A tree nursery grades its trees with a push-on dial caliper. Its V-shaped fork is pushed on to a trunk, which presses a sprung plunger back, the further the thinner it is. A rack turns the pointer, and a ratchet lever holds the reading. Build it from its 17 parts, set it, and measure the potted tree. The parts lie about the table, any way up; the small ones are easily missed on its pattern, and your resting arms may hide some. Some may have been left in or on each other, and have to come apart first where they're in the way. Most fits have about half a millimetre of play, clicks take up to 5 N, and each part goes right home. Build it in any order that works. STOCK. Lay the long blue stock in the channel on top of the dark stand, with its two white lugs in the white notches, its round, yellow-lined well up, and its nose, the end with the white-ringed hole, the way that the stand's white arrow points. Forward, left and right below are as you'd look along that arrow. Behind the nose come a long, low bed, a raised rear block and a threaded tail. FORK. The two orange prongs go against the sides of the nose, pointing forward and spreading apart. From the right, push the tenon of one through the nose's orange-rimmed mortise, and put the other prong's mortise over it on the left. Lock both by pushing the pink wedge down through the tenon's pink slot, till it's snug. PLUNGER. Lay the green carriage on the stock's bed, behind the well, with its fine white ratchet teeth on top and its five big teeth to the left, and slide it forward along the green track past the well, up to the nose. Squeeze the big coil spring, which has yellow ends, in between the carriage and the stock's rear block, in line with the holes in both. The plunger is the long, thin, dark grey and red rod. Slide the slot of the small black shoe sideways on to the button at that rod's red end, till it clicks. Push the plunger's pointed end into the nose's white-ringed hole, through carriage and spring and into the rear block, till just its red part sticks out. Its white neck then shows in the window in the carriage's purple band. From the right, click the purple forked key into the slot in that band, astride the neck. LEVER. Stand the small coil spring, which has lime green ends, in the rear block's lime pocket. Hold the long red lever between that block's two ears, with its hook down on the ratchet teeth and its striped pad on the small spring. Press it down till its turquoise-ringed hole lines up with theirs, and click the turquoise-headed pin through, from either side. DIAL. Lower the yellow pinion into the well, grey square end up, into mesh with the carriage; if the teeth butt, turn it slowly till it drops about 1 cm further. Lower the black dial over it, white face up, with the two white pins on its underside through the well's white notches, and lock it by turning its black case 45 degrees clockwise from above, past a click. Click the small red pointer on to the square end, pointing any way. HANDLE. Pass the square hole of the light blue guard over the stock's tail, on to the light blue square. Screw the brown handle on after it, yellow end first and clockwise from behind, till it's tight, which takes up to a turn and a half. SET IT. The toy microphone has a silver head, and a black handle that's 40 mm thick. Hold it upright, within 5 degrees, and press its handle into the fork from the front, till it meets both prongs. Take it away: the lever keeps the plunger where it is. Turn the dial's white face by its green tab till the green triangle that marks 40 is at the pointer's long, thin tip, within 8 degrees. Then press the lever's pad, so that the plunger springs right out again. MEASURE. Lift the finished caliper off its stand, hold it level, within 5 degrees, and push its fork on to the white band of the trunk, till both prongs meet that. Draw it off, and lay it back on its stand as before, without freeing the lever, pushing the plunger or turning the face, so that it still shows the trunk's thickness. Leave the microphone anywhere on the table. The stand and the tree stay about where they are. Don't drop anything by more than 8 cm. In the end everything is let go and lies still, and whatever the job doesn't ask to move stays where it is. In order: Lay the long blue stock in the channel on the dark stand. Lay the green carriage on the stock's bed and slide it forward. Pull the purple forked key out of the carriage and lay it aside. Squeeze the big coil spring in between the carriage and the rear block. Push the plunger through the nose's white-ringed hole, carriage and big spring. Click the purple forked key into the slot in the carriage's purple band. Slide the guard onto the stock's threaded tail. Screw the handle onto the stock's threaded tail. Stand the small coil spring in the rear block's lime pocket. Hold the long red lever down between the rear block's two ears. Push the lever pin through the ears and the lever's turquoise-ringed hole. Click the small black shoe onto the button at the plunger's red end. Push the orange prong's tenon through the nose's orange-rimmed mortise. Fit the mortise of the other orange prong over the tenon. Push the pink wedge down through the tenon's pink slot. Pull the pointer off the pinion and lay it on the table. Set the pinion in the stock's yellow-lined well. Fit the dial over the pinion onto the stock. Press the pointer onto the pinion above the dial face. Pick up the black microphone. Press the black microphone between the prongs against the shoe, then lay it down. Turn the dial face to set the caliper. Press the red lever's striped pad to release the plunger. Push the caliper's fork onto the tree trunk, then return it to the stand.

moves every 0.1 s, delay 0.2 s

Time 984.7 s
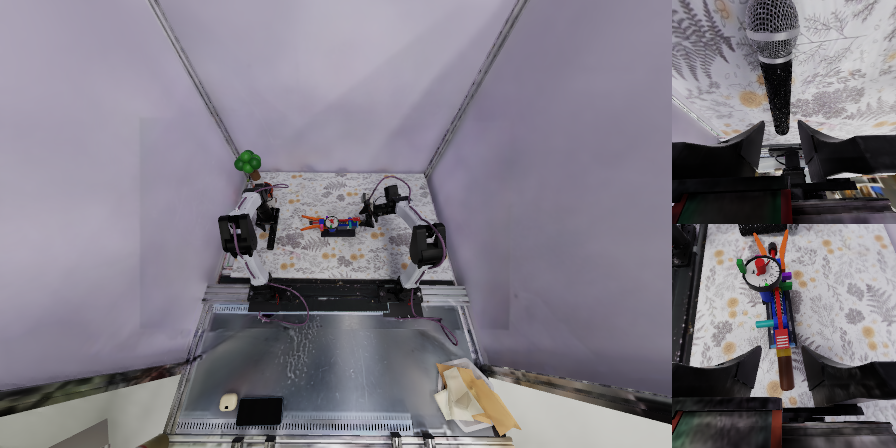C560 R527712377411545506507501600067 L414729372501600502600499500053

R504510501500493509500
R502508499499494508500
R501506496498496506500
R500504495497497506500
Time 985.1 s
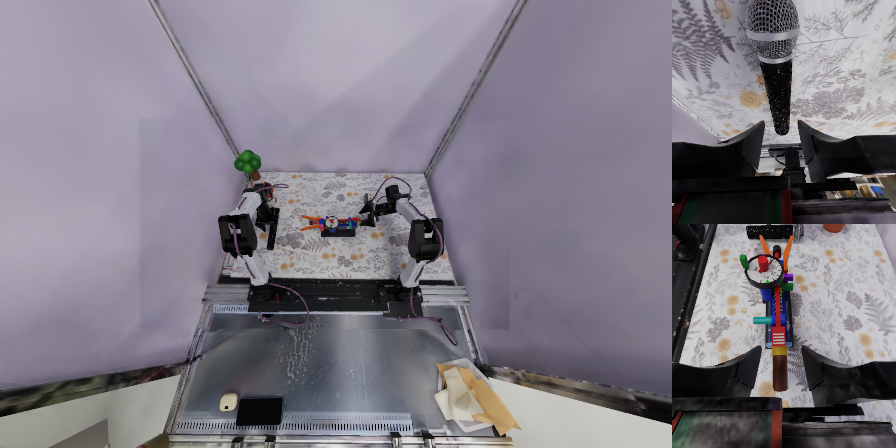C560 R528713379409540502501498600067 L414729372501600502600499500053

R500504496497498505500
R500505497497499505500
R500506497496499505500
R501506497496500504500
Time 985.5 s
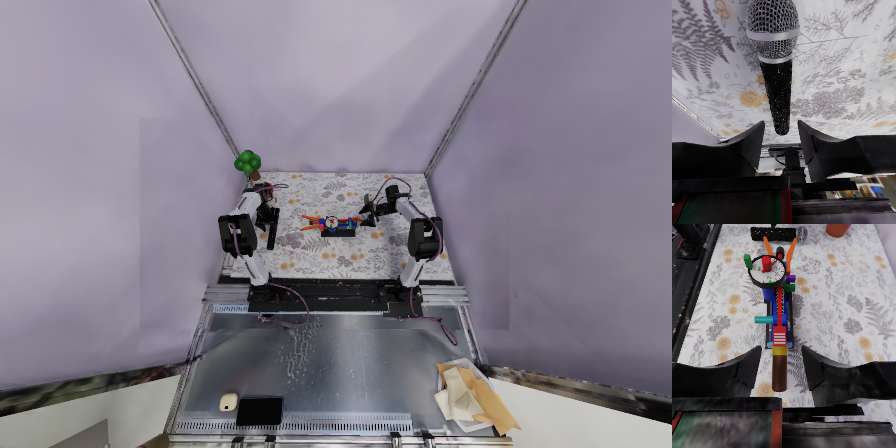C560 R528713379408539500498497600067 L414729372501600502600499500053

R501505497497500503500
R500502498
R499501497
R500502497
